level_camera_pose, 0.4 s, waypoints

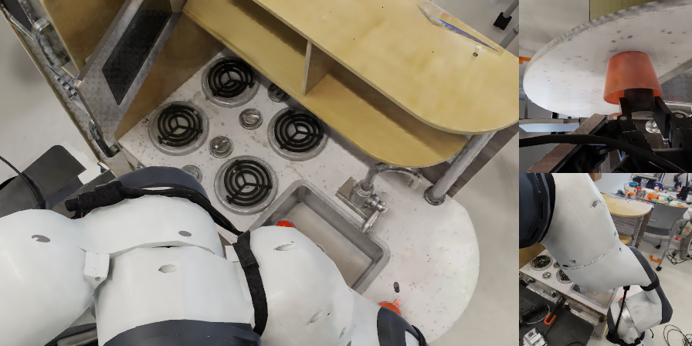R 226 1007 155, 25 66 70, -94 0 34, 28. Camera 1062, 0 91 40, 100 0 0
R556752289525566570406500534028

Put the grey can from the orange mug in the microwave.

R555734288525567570406500534000
